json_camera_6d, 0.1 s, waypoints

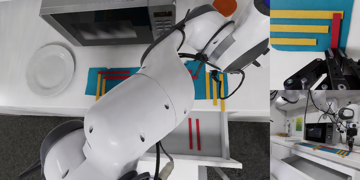R 341 -96 677, 22 22 95, 4 -98 22, 11. Camera 714, -20 -21 -96
{"arm": {"position": [0.341, -0.096, 0.677], "rotation": [-0.975, 0.009, 0.223, 0.040, -0.975, 0.217], "gripper": 0.011}}

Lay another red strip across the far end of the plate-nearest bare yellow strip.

{"arm": {"position": [0.337, -0.100, 0.676], "rotation": [-0.979, -0.001, 0.204, 0.045, -0.976, 0.213], "gripper": 0.000}}
